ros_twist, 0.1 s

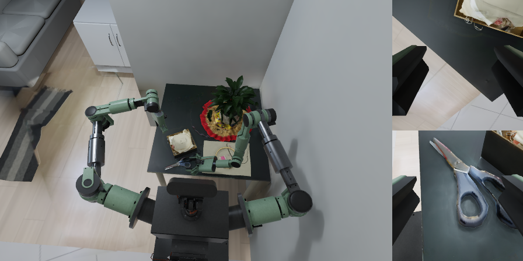R 314 50 64, 15 81 -57, 98 -18 0, 64. L 487 237 202, 1 0 -100, -73 -68 0, 53. Camera -193 -21 1360, 51 3 -86, 7 -100 1

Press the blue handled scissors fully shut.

right_twist: {linear: {x: -0.003, y: 0.000, z: 0.038}, angular: {x: 0.01, y: 0.03, z: 0.00}}
right_gripper: {position: 0.070}
left_twist: {linear: {x: 0.000, y: 0.000, z: 0.000}, angular: {x: 0.00, y: 0.00, z: 0.00}}
left_gripper: {position: 0.054}
